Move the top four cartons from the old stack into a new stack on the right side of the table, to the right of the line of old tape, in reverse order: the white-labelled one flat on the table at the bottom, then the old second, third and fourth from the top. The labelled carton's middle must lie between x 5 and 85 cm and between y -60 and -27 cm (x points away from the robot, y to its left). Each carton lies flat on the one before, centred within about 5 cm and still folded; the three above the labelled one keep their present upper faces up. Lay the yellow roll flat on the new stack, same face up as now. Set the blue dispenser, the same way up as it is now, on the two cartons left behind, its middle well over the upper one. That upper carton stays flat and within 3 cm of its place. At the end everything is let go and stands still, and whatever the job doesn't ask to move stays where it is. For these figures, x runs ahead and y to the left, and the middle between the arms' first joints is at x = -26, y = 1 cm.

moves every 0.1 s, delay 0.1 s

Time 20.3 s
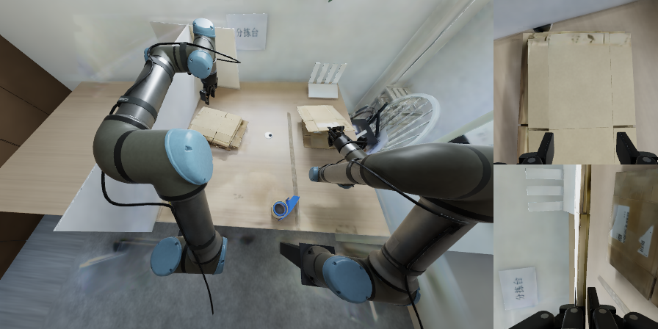C564 R614660383491531595498595469006 L446632414478597509537500593060

R500536505497504500495
R500526502
R499512501
R500505501
hold
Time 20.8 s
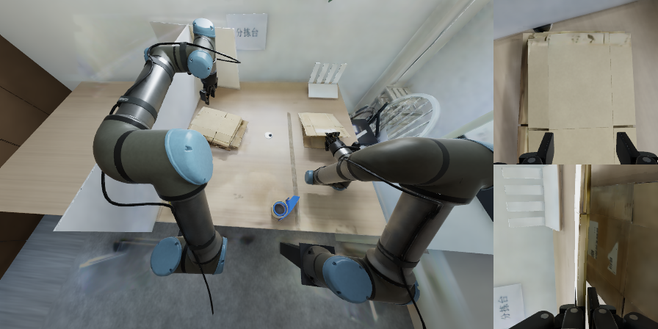C564 R616673384496534594496594465006 L446632414478597509537500593060

hold
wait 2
R499508497496500500540 L489508504501500502500
R499516495493500500540 L479517508502500504500
R499522492489501501540 L463530513503500507500
R499523492489501501540 L455538516503499509500
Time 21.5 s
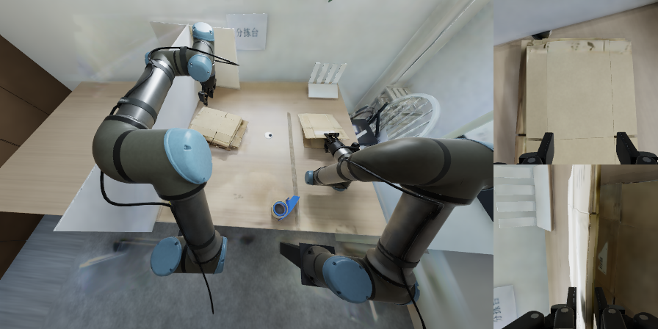C564 R616677383496540592496592460025 L442635416475596511538499593060

R498518484490500501529 L447545519503499510500
R498514478492500501516 L446546520503499511500
R497502470496500500500 L445548520503499511500
R497496467 L445548519503499511500
R496479468 L445547519503499510500
